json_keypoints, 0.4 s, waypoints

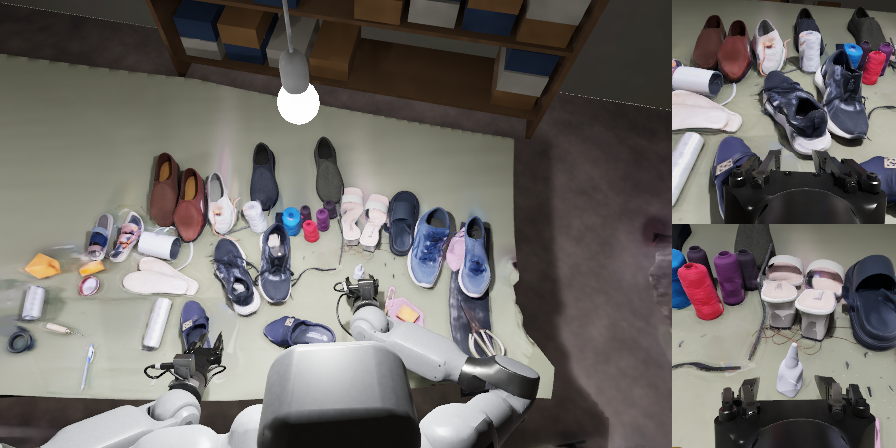R 512 -104 62, 71 3 -71, 4 -100 0, 62. L 322 299 197, 74 -5 -67, -7 -100 0, 33. Camera 3 -39 1446, 45 0 -89, -5 -100 -2
{"right": {"points": [427.2, -108.1, 147.2, 510.3, -63.5, 62.5, 513.7, -145.5, 62.4]}, "left": {"points": [233.0, 305.6, 277.6, 319.8, 272.5, 197.1, 323.6, 325.6, 197.0]}}

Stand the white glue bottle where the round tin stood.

{"right": {"points": [450.3, -111.2, 119.4, 533.6, -70.5, 34.1, 536.0, -147.6, 34.4]}, "left": {"points": [233.1, 305.7, 277.5, 319.8, 272.3, 197.1, 323.7, 325.8, 196.9]}}
